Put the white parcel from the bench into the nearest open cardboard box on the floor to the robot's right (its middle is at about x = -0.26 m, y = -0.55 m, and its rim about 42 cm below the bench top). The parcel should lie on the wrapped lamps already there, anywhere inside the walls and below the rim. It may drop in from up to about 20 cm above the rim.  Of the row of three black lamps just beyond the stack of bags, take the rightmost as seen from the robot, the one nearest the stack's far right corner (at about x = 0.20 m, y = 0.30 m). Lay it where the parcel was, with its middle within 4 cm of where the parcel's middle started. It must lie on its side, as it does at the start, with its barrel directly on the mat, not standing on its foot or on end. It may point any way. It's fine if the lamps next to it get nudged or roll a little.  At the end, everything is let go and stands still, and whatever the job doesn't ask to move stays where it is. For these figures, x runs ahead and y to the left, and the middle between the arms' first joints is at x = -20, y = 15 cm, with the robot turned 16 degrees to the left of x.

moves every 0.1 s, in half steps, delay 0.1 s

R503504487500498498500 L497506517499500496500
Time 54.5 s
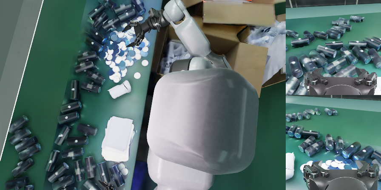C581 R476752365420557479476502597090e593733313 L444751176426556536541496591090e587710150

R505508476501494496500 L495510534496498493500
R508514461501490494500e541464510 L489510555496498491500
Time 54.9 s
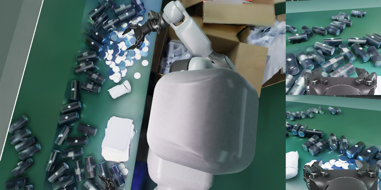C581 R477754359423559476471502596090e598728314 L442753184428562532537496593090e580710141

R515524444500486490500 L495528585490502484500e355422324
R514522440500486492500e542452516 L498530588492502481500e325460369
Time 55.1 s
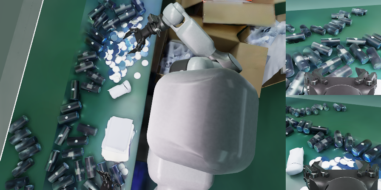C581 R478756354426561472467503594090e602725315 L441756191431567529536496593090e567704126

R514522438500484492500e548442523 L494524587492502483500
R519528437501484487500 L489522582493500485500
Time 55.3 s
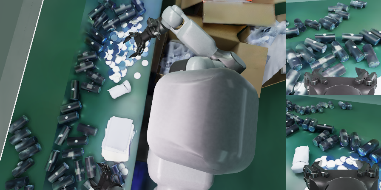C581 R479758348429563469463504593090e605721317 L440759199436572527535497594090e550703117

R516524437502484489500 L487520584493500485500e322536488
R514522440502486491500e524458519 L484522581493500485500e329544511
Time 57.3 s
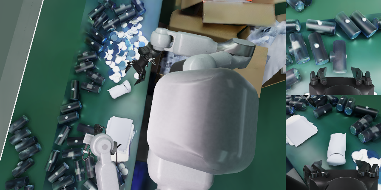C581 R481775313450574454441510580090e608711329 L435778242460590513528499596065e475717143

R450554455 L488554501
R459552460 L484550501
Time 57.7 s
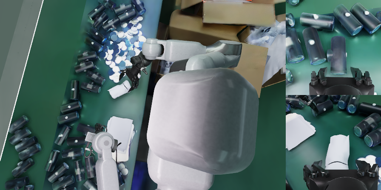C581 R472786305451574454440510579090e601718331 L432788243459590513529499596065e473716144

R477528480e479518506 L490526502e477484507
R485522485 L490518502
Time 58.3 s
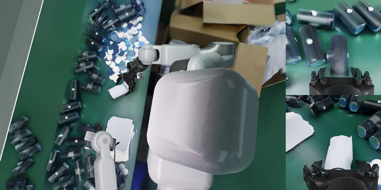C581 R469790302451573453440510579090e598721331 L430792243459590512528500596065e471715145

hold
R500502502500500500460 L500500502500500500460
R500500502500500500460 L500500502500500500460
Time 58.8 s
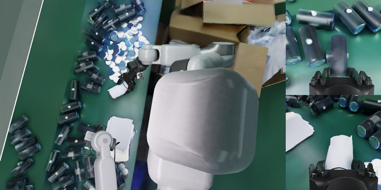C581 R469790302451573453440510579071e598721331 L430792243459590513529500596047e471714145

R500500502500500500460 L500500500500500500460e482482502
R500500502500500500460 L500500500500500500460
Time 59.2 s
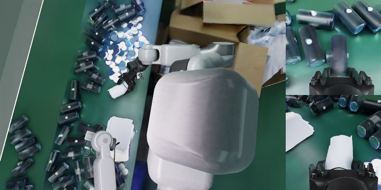C581 R469790303451574454441510580071e598721331 L430792243460591512528500596047e469713145

R506432501 L499442506
R513416505 L500428510
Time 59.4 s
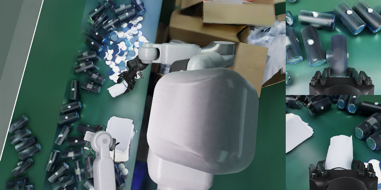C581 R469784303451574454441510580071e599720332 L431787243460591512528500596047e468712144

R520416516 L503426516e466464505
R525424521 L508430519e462460512
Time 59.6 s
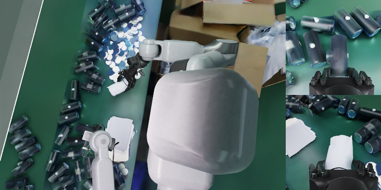C581 R471776305450573453440510580071e600717333 L431780244460591512528500596047e466709145

R519456512e515470515 L505456513
R509484502e507484513 L504482507
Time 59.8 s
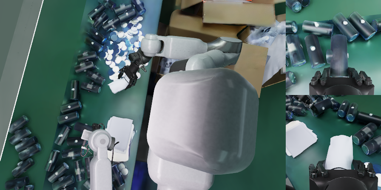C581 R473770307450573454440510580071e602715334 L431775246459590513528499596047e464707145

R504498497
R501498496
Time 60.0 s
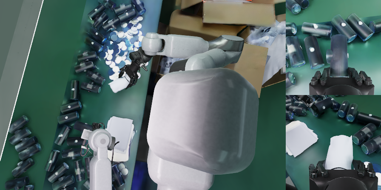C581 R473771307451574454440510580071e602714335 L432775246459590513528499596047e463707146

R501498496
R501498496
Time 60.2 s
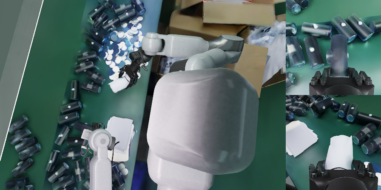C581 R473771307451574454440510580071e602714335 L432775245459590513528499596047e463707146

R501496496
R499498496
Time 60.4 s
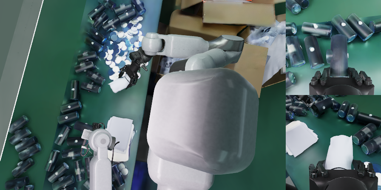C581 R473770307451573453440510579071e602714335 L432774245459590512528500596047e463706146

hold
hold
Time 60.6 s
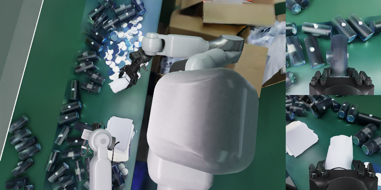C581 R473770307451573453440510579071e603713335 L432774245459590512528500596047e463706146

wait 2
R527498521502502498490 L511500512500506500490
R554496542504504497490 L521500524500510500490
R585498566505508495490 L533498540500514500490
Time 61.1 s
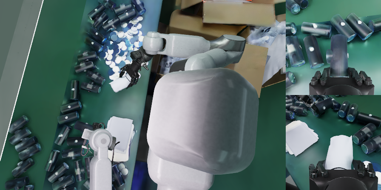C581 R477769310450574454440509580071e607710333 L434775247460590514531500595047e462707147

R602498579505510495490 L538498543500516500490e470486533
R612500587505512495490 L543498550500520500490e465482536
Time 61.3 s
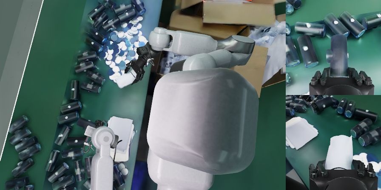C581 R486768317450575457442508581071e613704327 L438775252461591516536499593047e460706150

R615502590505514493490 L546496552498520500490
R615502592507514492490e549426443 L551498557500522500490
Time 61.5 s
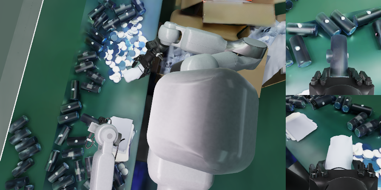C581 R497768326449576459445508583071e619697321 L442774257462591518542500591047e457705154

R613500591507512492490e541426451 L550498555500522500490
R617502590506512491490 L550498553500522500490e469486549
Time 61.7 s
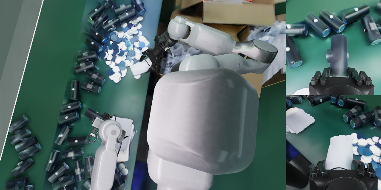C581 R507768334449578463448506585071e623691316 L447774262463591521549500587047e455705158

R617504590507514492490 L550498555500522500490e465478556
R615510588507516492490 L546496554500522502490
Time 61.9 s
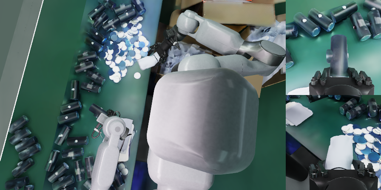C581 R517768343449579466451505587071e625686312 L452774268465591524556500583047e453704163

R615518588507516492490e517432484 L548498553500520500490
R614528584507516492490e513432495 L546500552498520500490e476484560
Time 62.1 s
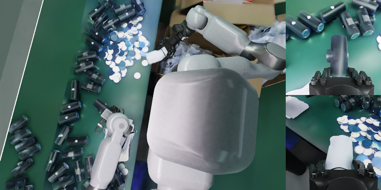C581 R527769351448580471455504589071e627681309 L457773273467591527562499579047e450703169

R620540583508516490490 L541500549498518500490e472476561
R611550579508518490490 L536500546500518502490
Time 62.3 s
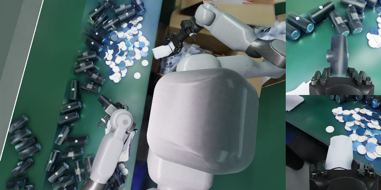C581 R538772359449582475459503591071e628676308 L462773278469591528567500574047e448702174

R606560578510520490490e503490493 L536502544500516500490
R598572569511520492490e501500496 L538504543500516500490e487484554
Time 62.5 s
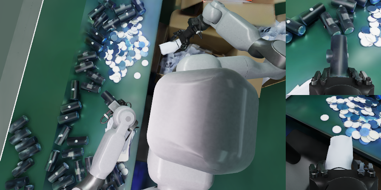C581 R548778367450585482465500594071e628676308 L466773282470591530571500570047e447701179

R599582561511520492490 L535506542500516500490e485480556
R589594555511522492490 L528512535498514502490
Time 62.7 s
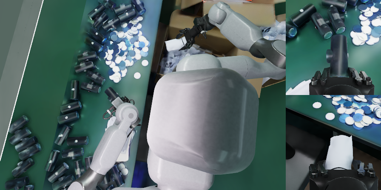C581 R558786373452587488471497596071e628677307 L470773287473591532575499566047e446700184

R580600549511522492490 L527518533498512500490
R570608541511522492490 L525526530500512500490
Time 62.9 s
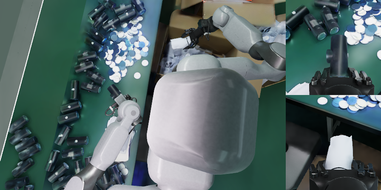C581 R566795378454589495478494597071e627681306 L473775290474591533578500563047e445700188

R565614535512522491490e488548501 L522530526500510500490
R555620527511522492490e484552503 L516534517498506500490e503504526
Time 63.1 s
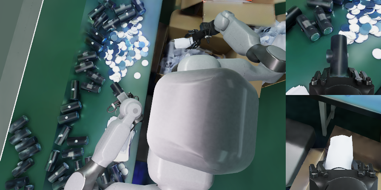C581 R572806383456590503486490598071e626686306 L475778293475591534580500560047e446701191

R554624521511520492490 L513534516498504500490e503506522
R543628522511520492490 L504532509500504500490
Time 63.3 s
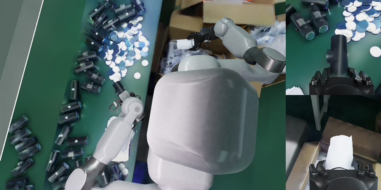C581 R578818385460591510492486599071e624692306 L476781294475591534581500558047e446701193

R540630514511522494490 L506532507
R537630513511522494490 L502530502
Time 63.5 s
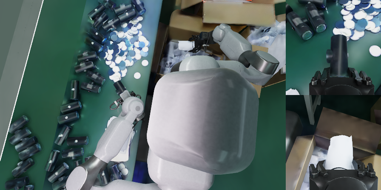C581 R582831388463591517499482598071e621700306 L477784295476591535582499557047e447702194

R539630512511522492490e458574513 L502528502
R537630513511520492490e451576520 L501524504
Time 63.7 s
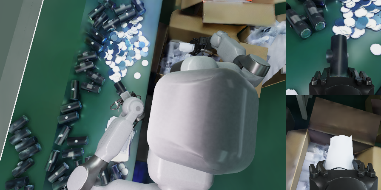C581 R586843389467591523507477597071e617708307 L477786295476591535582499557047e447704194

R537630513511518492490 L500524502e512524498
R533620513509520494490 L500520502e513524495
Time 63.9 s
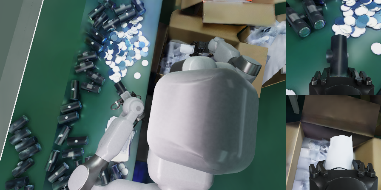C581 R590856391471591529512473596071e612715309 L477789295476591535582500557047e448705194

R529610512509518494490 L500518500
R523588514507514494490 L498512502
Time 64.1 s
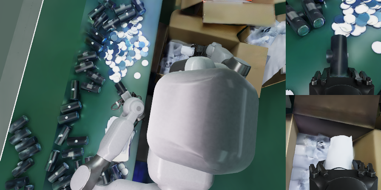C581 R594867392475591534517469594071e605723311 L477790295476591535582499557047e449707193

R518572508505512495490 L498510500
R510538508504506497490 L500506500
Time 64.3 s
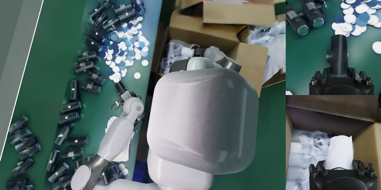C581 R595874393478590537521467592071e599728314 L477791295476591535582499557047e449707193

R502514502
R505500503
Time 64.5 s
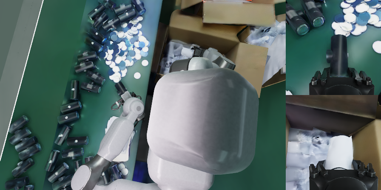C581 R595876393478590537521467592071e596730315 L477791295476591535582499557047e449707193

R506500501
R504500501
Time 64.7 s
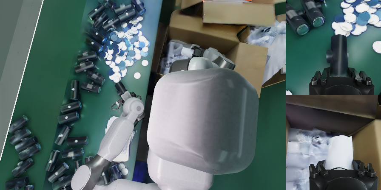C581 R596876393478590537521467592071e596730315 L477791295476591535582499557047e449707193

hold
hold
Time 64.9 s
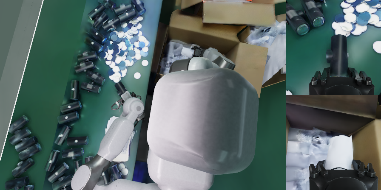C581 R596876393478590537521467592071e596730315 L477792295476591535582499557047e450707193

R502500500500500500520 L500500500500502500526
R502500500500500500520 L500500500500502500526
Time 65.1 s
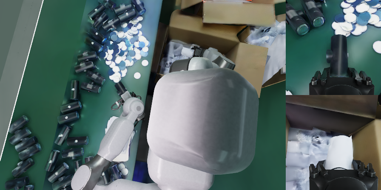C581 R596876393478590537521467592071e596730315 L477791295477591535582499557048e449707193

R502500500500500500517 L500500498498500502523
R500500500500500500506 L500500498498500500507
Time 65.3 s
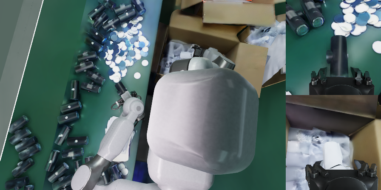C581 R596876393478590537521467592088e596730315 L477791295476591535582500557071e449707193

hold
Le505508495
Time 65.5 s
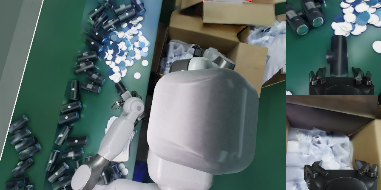C581 R596876393478590537521467592089e596730315 L478791295477591535582500557072e450708193

R500482502497500495500 L499486496e503504493
R499462504496498489500 L503474493
